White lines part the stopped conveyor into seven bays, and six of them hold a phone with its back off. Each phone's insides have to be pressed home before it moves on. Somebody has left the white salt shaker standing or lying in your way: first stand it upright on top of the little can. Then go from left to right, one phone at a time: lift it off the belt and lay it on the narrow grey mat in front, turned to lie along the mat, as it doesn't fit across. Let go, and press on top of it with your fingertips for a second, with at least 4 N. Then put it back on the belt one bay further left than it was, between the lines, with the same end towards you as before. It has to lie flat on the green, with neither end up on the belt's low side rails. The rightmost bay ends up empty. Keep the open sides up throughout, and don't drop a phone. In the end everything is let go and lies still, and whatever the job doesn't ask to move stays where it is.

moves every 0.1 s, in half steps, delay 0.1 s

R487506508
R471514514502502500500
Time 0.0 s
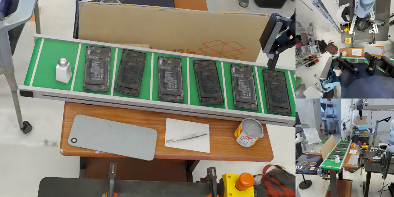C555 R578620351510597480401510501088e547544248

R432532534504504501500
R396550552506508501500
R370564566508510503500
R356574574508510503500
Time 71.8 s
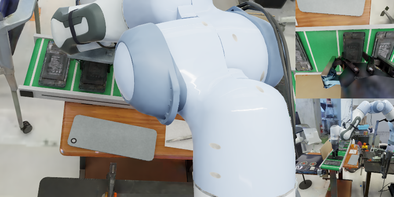C555 R486714416500600500400500504079e523585323

R502500500500498500506
R502482498
R503464496
R517444495
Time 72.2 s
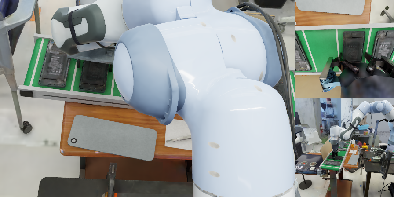C555 R486715417500600501400500504088e524586323

R532428491
R576436482
R616450472494496499500
R656468460492494499500
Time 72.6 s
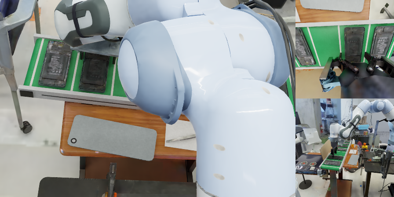C555 R490709420500600503400499505088e526583322

R676478453492492499500
R682482452494490501500
R676482453496490501500
R663480455498490502500
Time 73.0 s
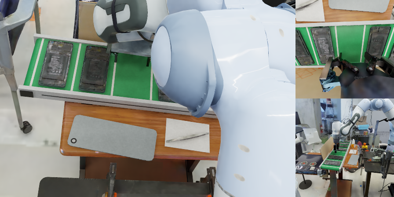C555 R516708419501600501400501504088e535578321

R651480455498490502500
R612480459500492502500
R577480462500492502500
R536480467500492502500
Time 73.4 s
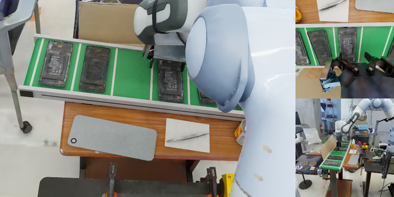C555 R540708417501600500400501503088e544576319

R509482469500492502500
R494482473500494502500
R494482473
R494482475
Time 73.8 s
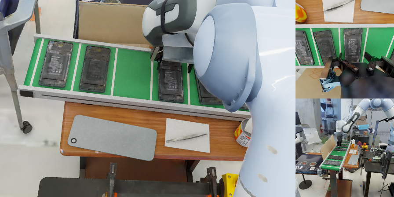C555 R543708416500600500400500502088e546575318

R494482475
R496484477
R497488481
R500494488
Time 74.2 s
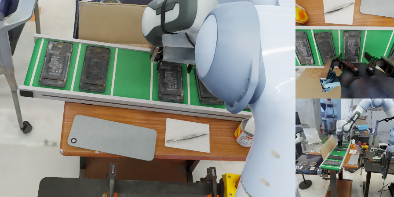C555 R542706414500600500400500500088e546573317

R501500494
R500504500
R501506504
R501506504
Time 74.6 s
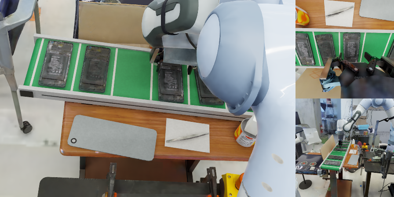C555 R542705412500600500400500499088e546571316

R501504506
R501504506
R501504506
R499504506
R499504506
R499504506
R499504506
R501504506
R501504506
R501502504
hold
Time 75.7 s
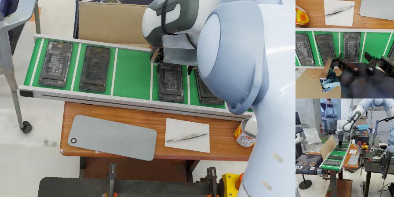C555 R542705413499600500400499500088e546572316

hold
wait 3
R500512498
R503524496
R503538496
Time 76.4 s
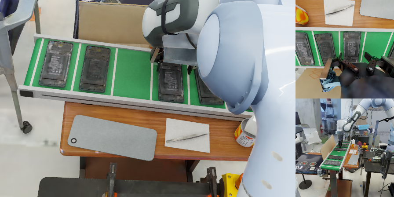C555 R542706413499600500400499500088e546572316

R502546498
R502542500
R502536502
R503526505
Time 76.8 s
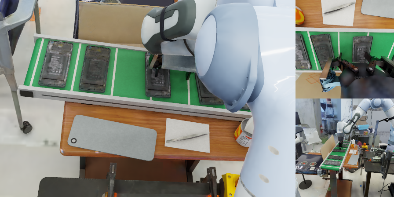C555 R542712412499600500400499500088e546575318

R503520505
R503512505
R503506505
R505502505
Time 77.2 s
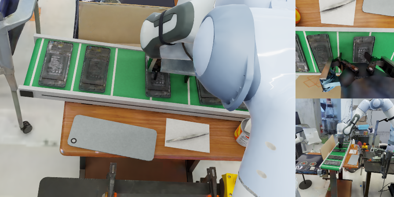C555 R542715412499600500400499500088e546577320

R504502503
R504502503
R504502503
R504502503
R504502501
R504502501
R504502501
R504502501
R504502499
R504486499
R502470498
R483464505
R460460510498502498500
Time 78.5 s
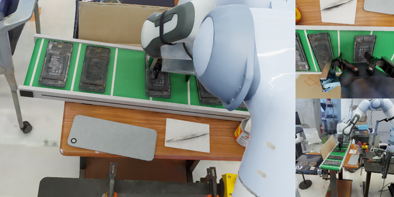C555 R543714414499600501400499500088e546577320

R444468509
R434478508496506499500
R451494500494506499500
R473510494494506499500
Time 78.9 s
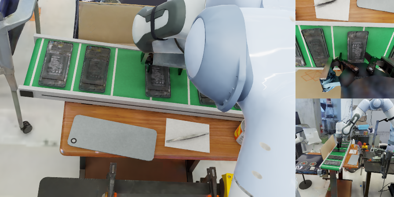C555 R536711417499600503400499499088e544577320

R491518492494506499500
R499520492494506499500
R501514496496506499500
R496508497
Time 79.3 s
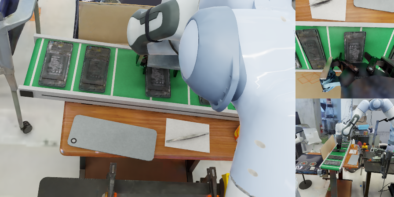C555 R534714416499600501400499499088e543578321

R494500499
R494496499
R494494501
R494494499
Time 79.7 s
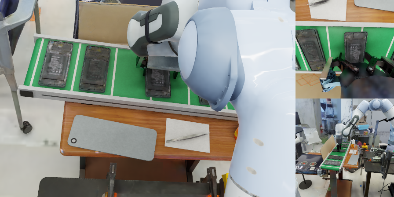C555 R534716416499600501400499500088e543579322

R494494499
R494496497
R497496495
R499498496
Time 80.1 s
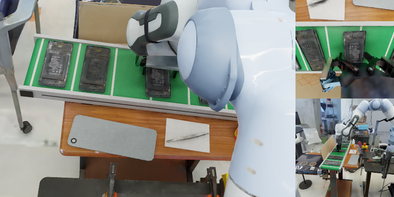C555 R533715417499600501400499502088e542579322

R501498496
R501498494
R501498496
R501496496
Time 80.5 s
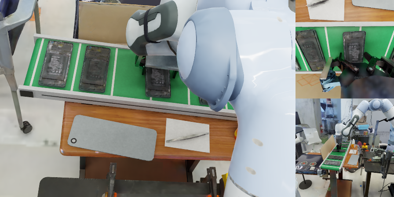C555 R533715416499600501400499502088e542579322

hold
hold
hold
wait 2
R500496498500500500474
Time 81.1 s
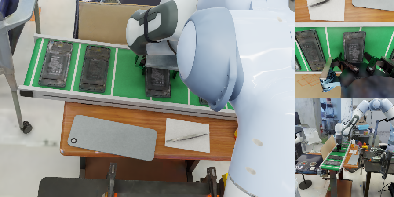C555 R533715416500600500400500502088e542579322

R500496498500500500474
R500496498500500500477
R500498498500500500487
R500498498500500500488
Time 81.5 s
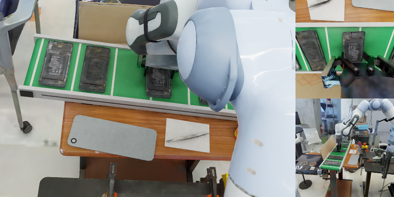C555 R533715416500600500400500502075e542579322

R500498500500500500488
R500480500
R500462500
R492444485500488500490
R482432471500476500490
R463448437500450500490
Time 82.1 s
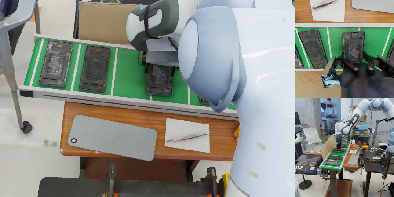C555 R532710416500600500400500499075e542576319

R450466409500430500490
R443484386500416502490
R439494377502408502490
R440496379503404505490
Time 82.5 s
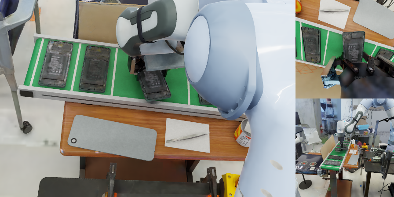C555 R525706405501600498405500468075e542569314

R440494379506404503490
R442492383505404505490
R441490385505404505490
R441494389505402505490
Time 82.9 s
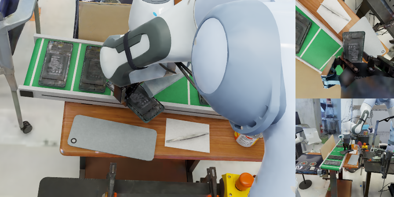C555 R515707387501600497431498428075e541563307

R440500393507404505490
R450530411507416505490
R459556427507430505490
R476568458507454505490
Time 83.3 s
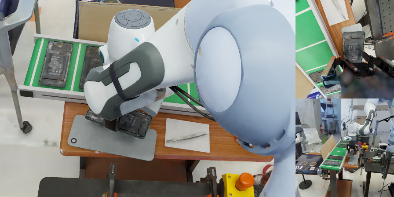C555 R506709371502600497469498405075e540559302

R485572481505474505490
R489566502505486507490
R490558515505492507490
R489546518505496507490
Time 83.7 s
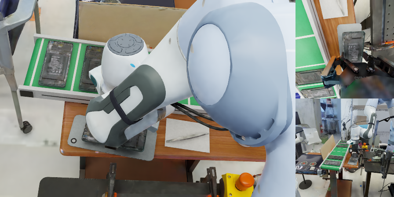C555 R505718365502600498483498401075e539562305

R486536522505496505490
R486528522505498505490
R485524520505498505490
R485518520505500505490
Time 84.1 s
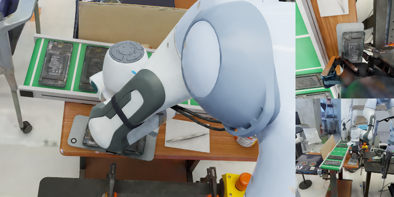C555 R505722364502600497485498401075e539564308

R487514518505500505490
R487512520505500505490
R487512520505500505490
R487512520505500505490
R487512520505500505490
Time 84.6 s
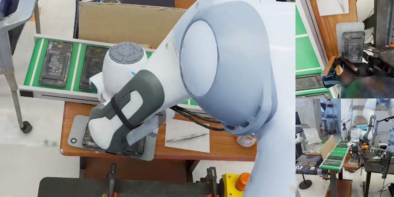C555 R505722364502600497485498401075e539565309

R489510517
R492508511
R497504506
hold
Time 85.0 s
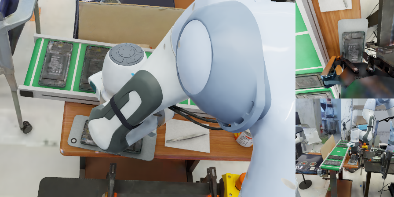C555 R503724366500600499485499401075e538566310

hold
hold
hold
hold
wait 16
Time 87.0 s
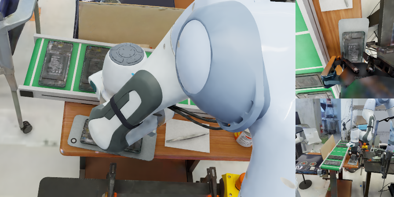C555 R503724367500600500485500401075e538566310

hold
hold
hold
R500500500500500500514
R500500500500500500513
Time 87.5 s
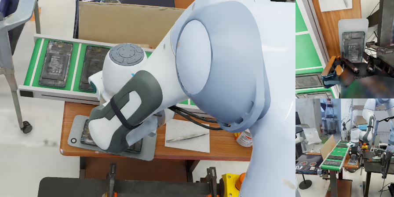C555 R503724367500600500485500401075e538566310

R500496500500500500513
R500494498500500500505
R501476494
R502458490
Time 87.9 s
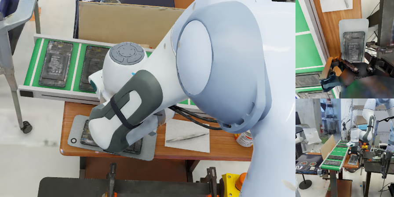C555 R503723367500600500485500401088e538565309

R501464492
R501476492
R501494492
R499508494
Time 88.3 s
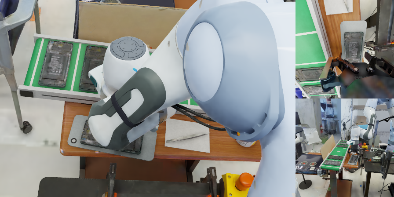C555 R504718367500600502486502401088e539562306

R497512493
R497512493
R497512495
R497512495
R497512495
R497512495
R496512497
R494510499
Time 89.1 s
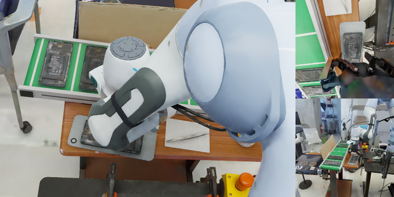C555 R504718367500600501485501401088e539562306

R496510501
R495506503
R497504506
R499500506
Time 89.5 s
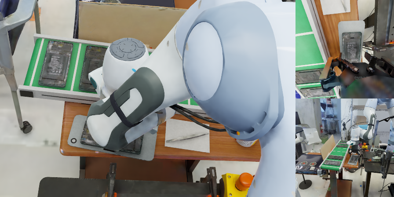C555 R503719366500600500485500401088e539563307

R499500504
hold
hold
hold
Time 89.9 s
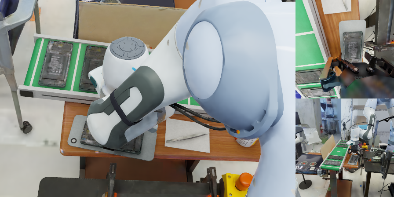C555 R503719367500600500485500401088e539563307

hold
R500500500500500500460
R502502498500500500460
R502502498500500500460
R502502498500500500460
